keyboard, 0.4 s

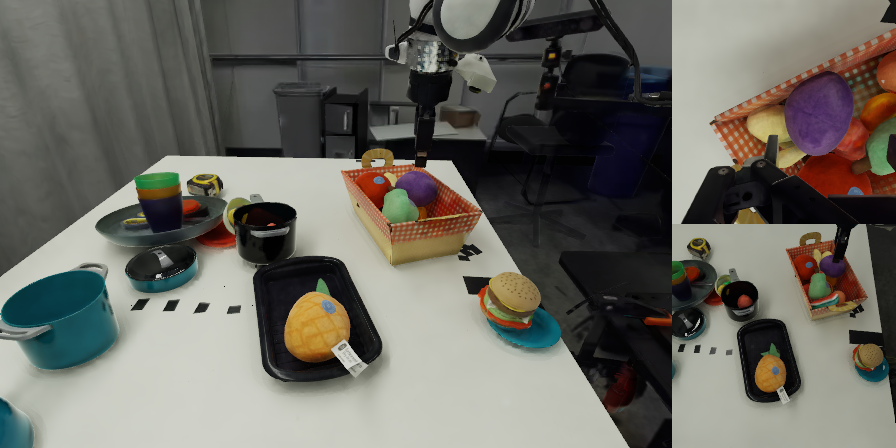R 167 244 724, 3 99 14, -17 14 -97, 80. Camera 399, 0 48 88, 100 0 0

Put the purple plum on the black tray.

> a5 f29 w10 k1 e1 x1
